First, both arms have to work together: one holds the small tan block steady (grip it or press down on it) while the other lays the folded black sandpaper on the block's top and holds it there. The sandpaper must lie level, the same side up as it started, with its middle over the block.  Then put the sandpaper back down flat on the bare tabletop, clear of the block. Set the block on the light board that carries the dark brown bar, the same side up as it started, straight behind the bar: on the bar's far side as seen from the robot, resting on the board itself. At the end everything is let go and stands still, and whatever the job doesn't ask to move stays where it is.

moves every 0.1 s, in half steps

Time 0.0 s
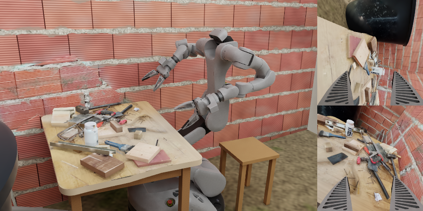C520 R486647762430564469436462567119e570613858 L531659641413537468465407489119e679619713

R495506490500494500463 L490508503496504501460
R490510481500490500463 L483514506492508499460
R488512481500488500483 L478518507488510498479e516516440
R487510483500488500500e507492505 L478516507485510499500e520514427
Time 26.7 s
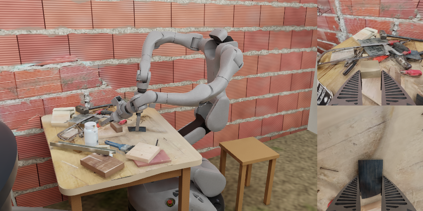C520 R471699699485599501506501400060e496579775 L425680681438557554566500575056e562615633

L477506511
L479508511
L481508512
L485506512
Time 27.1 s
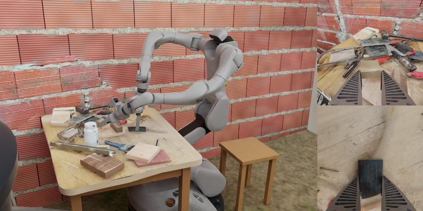C520 R471699699485599501506501400060e496579775 L420683682438557554566500575056e557613637

L490506509
L495510507
L496512505
L498510506
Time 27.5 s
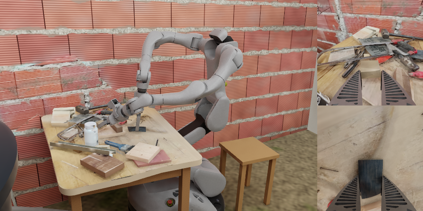C520 R471699699485599501506501400060e496579775 L419685683438557554566501575056e555612639

L498504506
L499504504
L501506504
L500508506
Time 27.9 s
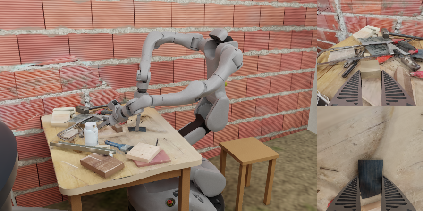C520 R471699699485599501506501400060e496579775 L419686683438557554566501575056e554612640

L500508506
L501506504
L499504504
L499506504
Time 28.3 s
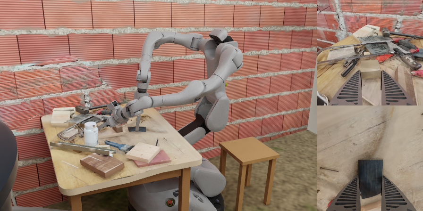C520 R471699699485599501506501400060e496579775 L418688683438557554566501575056e554612640

L500504506
L501504504
L501504504
L501504504
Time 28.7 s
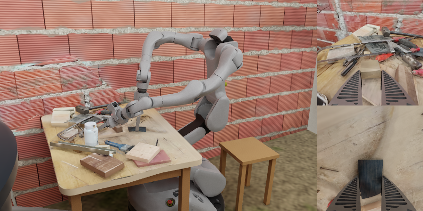C520 R471699699485599501506501400060e496579775 L418689683438557554566500575056e553612641

L500504506
L501504504
L501504504
L501504504
